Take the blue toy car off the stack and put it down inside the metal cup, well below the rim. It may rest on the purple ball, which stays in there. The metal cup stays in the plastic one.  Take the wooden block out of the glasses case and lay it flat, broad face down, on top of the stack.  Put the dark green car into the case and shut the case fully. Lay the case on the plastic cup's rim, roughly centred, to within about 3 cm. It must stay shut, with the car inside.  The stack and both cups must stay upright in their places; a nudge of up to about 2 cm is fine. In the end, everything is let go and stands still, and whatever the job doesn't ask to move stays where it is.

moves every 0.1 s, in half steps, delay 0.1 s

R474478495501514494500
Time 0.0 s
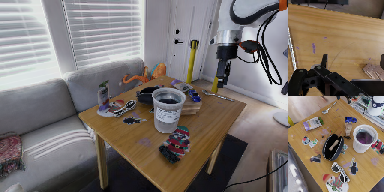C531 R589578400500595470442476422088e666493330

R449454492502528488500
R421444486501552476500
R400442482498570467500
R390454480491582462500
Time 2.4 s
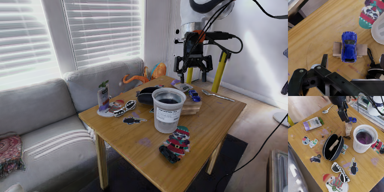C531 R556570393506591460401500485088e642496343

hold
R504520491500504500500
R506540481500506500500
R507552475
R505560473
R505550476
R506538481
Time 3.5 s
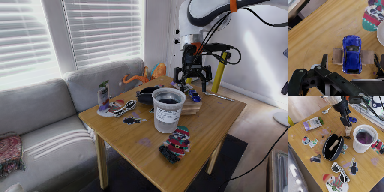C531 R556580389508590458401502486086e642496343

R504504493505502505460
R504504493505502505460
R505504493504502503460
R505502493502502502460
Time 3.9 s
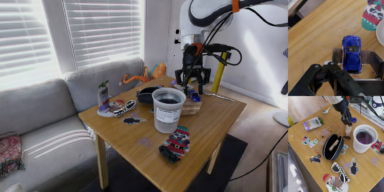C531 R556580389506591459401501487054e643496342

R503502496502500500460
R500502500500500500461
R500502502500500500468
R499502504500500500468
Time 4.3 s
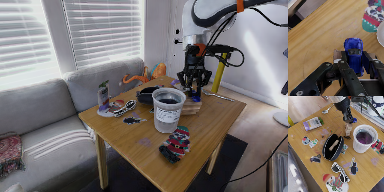C531 R557580388505591460401500487032e645495341

R499502504500500500468
R499502504
R499502504
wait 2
R496460501502500500490
R492418498504500501490
R465376483518504502490
R444344464533508500490
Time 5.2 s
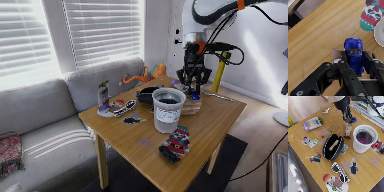C531 R555576388504592461401499488032e645495340

R414354440547512499490
R395376424555514499490
R383444420554514496490
R378504429551514498490
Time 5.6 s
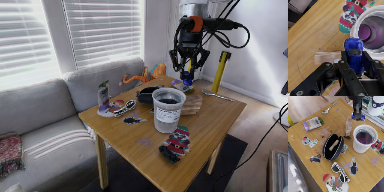C531 R542556379499598481400498495032e647494335

R410564460535510497490
R440600486521506496490
R473610511511502496490
R493602523507502495490
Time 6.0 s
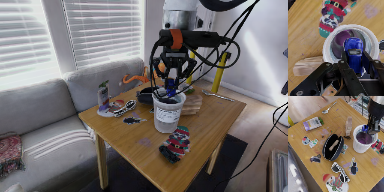C531 R528563368499600497400499499032e644495333

R502586521507500497490
R505572515507500497490
R506554513
R506540511
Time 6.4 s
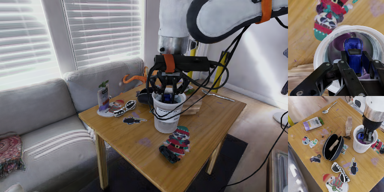C531 R527578370500600498400500500032e641495334

R504522511
R502510513
R502502513
R502498513
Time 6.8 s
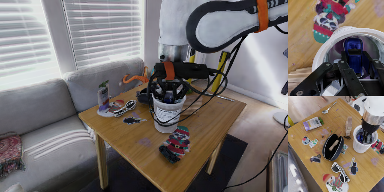C531 R528581369500600498400500500032e641495334

R502498513
R502498513
R500498510
R499498506
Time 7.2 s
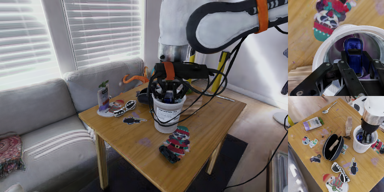C531 R528581371500600499400500500032e641495334

hold
hold
hold
hold
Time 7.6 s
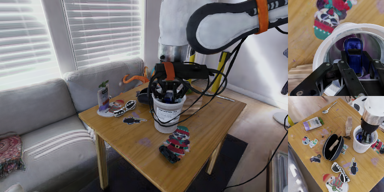C531 R528581371501600500400501500032e641495334

hold
hold
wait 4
R500502500498500500514
R500502500498500500506
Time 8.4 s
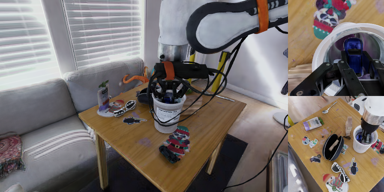C531 R528581371500600501400500500032e641495334

R500502498498500500506
hold
hold
hold
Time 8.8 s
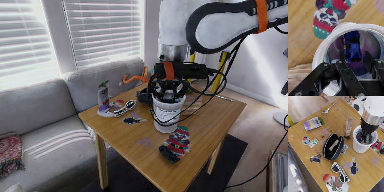C531 R528581371500600500400500500037e641495334

hold
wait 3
R500466498
R500434498
R500398498498500500505
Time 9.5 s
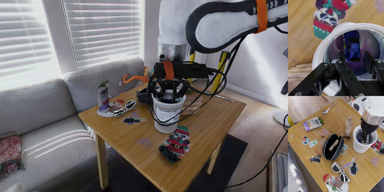C531 R528580371501600500400501500037e641495334

R502378498500500502505
R501388527500506502508
R499406555500514500500
R494460601502534498530
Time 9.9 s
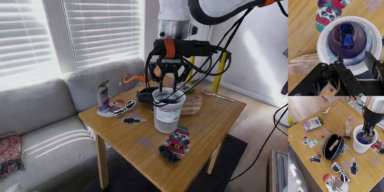C531 R527564373500600501400500501044e640495335

R485506638505550497527
R477556655505560495540
R473586658507564493532
R471602637509554496524
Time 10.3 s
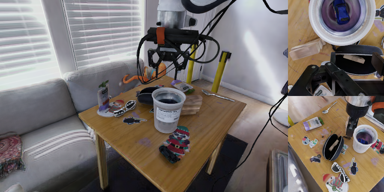C531 R527563390500600501403500524069e636497339

R472606613509542498515
R479584573508526500506
R487562546508514500500
R493530525508508502500
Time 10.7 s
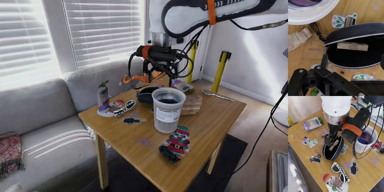C531 R523581406503600502410502544088e626502346

R497506516506504501500
R502496513506502501500
R502492511506502501500
R502494511506502501500
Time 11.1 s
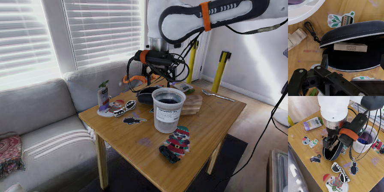C531 R522583407503600502411502545088e625503347

R504494511506502501500
R502494509
R503496505
R504496501
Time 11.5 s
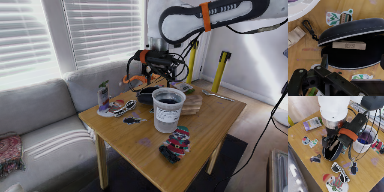C531 R522582408503600504411501546088e625503347

R504498499
R505500497
R505502497
R505502497
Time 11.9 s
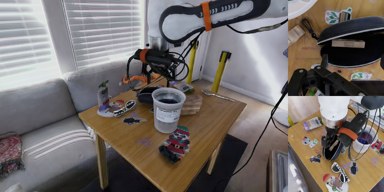C531 R522581409503600505411500546088e625503347

R503504496
R503502496
hold
hold
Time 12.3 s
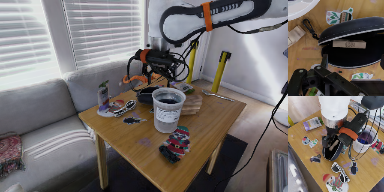C531 R523582408503600505411500546088e626503347

hold
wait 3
R497528504
R497554504
R499576506498498500500
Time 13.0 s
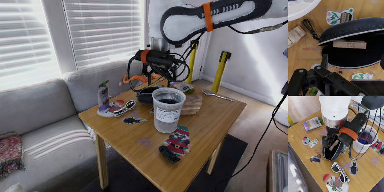C531 R523583408502600505411500546088e626502347

R497588505
R496582507
R495574507
R493554507
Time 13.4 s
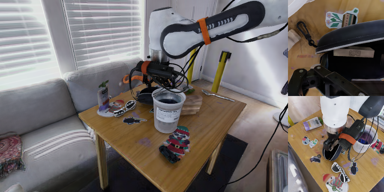C531 R523595408503600504411500545088e625503348

R493540507
R493524507
R495514507
R495508507
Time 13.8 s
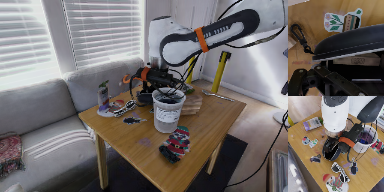C531 R523600408503600504411500545088e624504348

R495506507
R493506507
R493506507
R493506507
R493504507
R495502505
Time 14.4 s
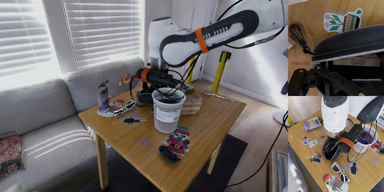C531 R523601409503600504411500545088e623504349

R495500505
R495498503
R496498501
hold
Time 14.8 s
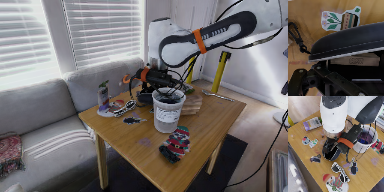C531 R523601410503600505411500545088e623505349

R499498496
R501498494
R501500494
R503500495
R503500496
R503500496
R503500496
R503500496500500500460
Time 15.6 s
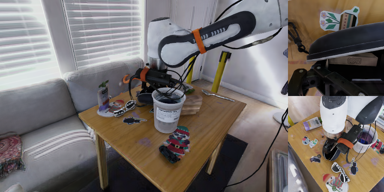C531 R522601410502600505411500545088e622505349

R503500496500500500460
R503500496500500500460
R503500496500500500460
R503500496500500500460
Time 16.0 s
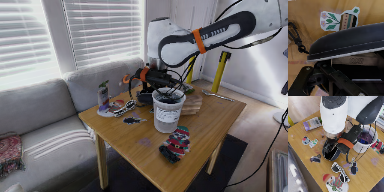C531 R522601409503600505410500545076e622505349

R503500496500500500460
R503500496500500500460
R503500496
R503500496
R503500496
R503500496
R503464496
R501428494
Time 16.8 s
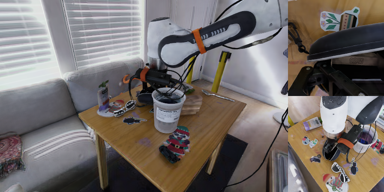C531 R522600409503600505410500544076e623504349

R504388493497498504490
R503360495495496507490
R517370487474484519490
R533390480455472530490
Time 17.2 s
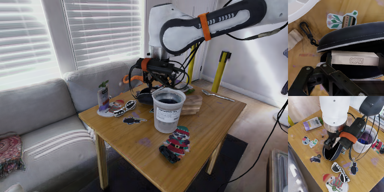C531 R523587407501600502410500543076e626502347

R545422480440464537490
R554444486433460540490
R556460485427458537490
R553470480424458534490
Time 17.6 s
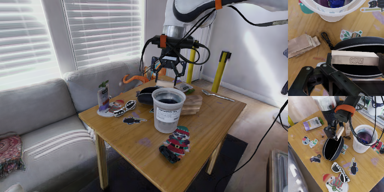C531 R532574400485592464403494525076e633500349

R547474479421460527490
R540480482420462521490
R537488487420464513490
R538494491419466506490
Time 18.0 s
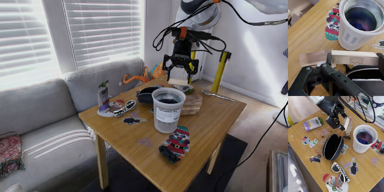C531 R542568392486566426401489509076e631505358

R545500491419468498490
R553504490422468493490
R555522491440476492490
R555536492460482494490
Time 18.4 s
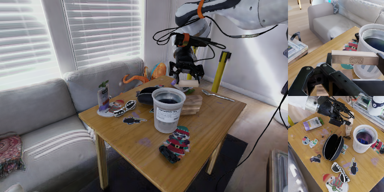C531 R550568387499535406400492498076e625513370

R535538499480490496490
R520532502493496496490
R511528506
R509530508
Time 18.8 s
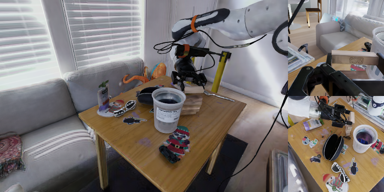C531 R555573385504521402400492494076e623518375

R508534512
R508540512
R506538513505500497490
R505534515507500497490
